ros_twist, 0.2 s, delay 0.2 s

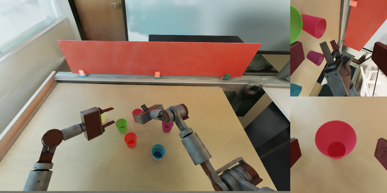R 591 23 130, 58 41 -70, 58 -82 0, 84. L 520 193 197, 64 -71 -30, 43 0 90, 79. Base. Camera 61 2 849, 68 0 -73, 0 -100 0

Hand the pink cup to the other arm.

right_twist: {linear: {x: -0.001, y: -0.001, z: -0.016}, angular: {x: 0.00, y: 0.00, z: 0.00}}
right_gripper: {position: 0.084}
left_twist: {linear: {x: -0.002, y: -0.002, z: -0.014}, angular: {x: -0.01, y: 0.01, z: 0.00}}
left_gripper: {position: 0.078}
cmd_vel: {linear: {x: 0.000, y: 0.000}, angular: {z: 0.00}}
